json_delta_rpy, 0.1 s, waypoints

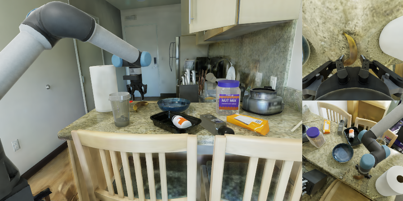R 781 33 62, 0 0 -100, -12 99 0, 54. Camera -104 -578 331, 84 48 -26, 49 -87 -6

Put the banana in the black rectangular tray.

{"arm": {"position": {"x": -2.4, "y": 4.4, "z": -15.0}, "rotation": {"roll": 0.0, "pitch": 0.0, "yaw": -3.8}, "grip": 0.63}}
